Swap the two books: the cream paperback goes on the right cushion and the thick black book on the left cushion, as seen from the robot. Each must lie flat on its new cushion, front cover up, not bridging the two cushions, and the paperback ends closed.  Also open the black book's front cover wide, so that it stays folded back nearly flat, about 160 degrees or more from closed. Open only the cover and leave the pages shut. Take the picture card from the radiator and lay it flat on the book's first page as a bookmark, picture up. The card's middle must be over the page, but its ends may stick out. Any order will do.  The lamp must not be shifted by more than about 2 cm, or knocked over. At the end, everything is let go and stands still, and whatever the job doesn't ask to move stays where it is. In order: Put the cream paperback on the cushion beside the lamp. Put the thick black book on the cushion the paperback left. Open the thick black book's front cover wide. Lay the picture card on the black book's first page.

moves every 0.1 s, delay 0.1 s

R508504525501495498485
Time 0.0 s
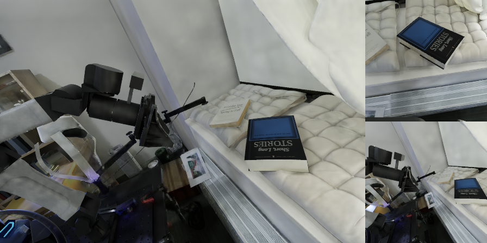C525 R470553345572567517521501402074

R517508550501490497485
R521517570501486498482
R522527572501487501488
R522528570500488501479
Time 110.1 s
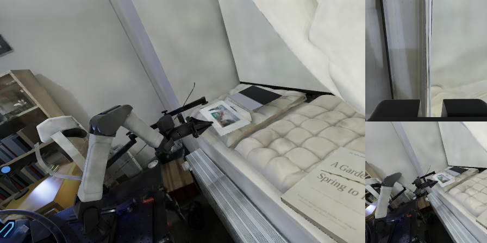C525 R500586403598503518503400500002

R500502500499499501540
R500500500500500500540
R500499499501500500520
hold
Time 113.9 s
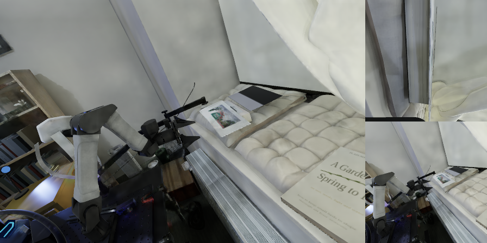C525 R482586400598509519509400502074

hold
hold
hold
hold
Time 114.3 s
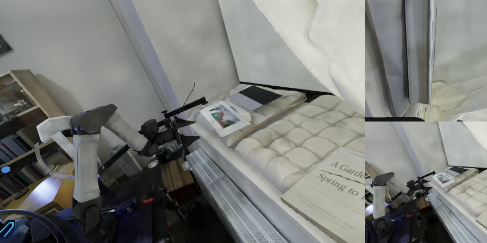C525 R482586400598509519509400502074

hold
hold
hold
hold
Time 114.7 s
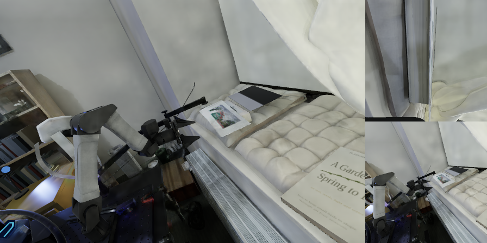C525 R482586400598509519509400502074

done
